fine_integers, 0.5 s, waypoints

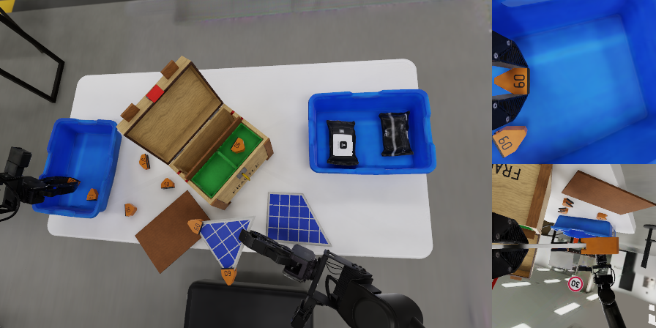R 286 -82 179, 37 93 -6, -21 14 97, 5. L 414 541 40, 31 -11 -94, -35 -94 0, 31. Camera 296 -199 855, 23 18 -96, 6 -98 -17
28646,-8183,17902,1333,20179,18148,507,41432,54140,4013,29916,-5409,5155,3142

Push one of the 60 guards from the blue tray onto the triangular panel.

30809,-4421,18092,-5853,22280,18190,0,40587,45251,12235,28638,-12535,5526,0
